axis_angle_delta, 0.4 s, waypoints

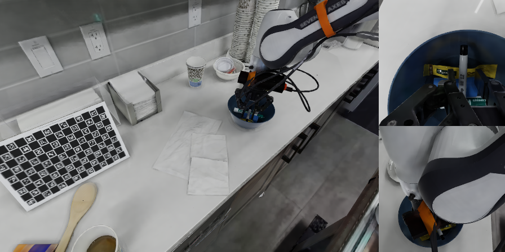R 537 90 48, -13 22 -97, 88 48 -1, 31. Camera 261 606 576, 52 -43 -74, -63 -78 1

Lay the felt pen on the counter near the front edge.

position: -0.3 0.0 0.2; rotation: 0.29 -0.60 0.75 0.5; gripper: 3.2
